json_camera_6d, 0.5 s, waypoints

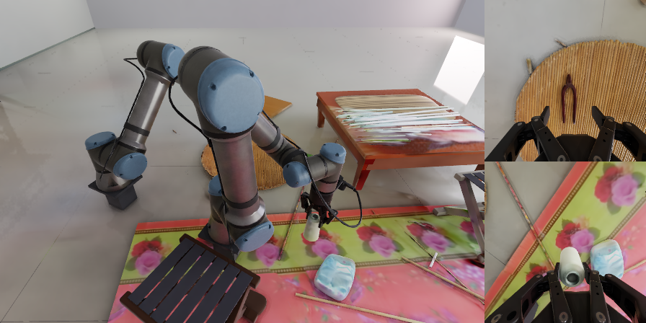R 267 218 977, 0 80 60, 68 44 -58, 50. L -56 -173 1585, 0 80 60, 100 -4 6, 87. Camera 908, 0 -80 -60
{"right": {"position": [0.267, 0.218, 0.977], "rotation": [0.730, -0.412, 0.545, 0.683, 0.438, -0.584], "gripper": 0.050}, "left": {"position": [-0.056, -0.173, 1.585], "rotation": [-0.071, -0.596, 0.800, 0.997, -0.044, 0.055], "gripper": 0.087}}

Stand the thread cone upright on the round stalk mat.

{"right": {"position": [0.327, 0.120, 1.077], "rotation": [0.540, -0.508, 0.671, 0.842, 0.324, -0.432], "gripper": 0.010}, "left": {"position": [-0.056, -0.175, 1.584], "rotation": [-0.070, -0.597, 0.799, 0.998, -0.044, 0.055], "gripper": 0.087}}
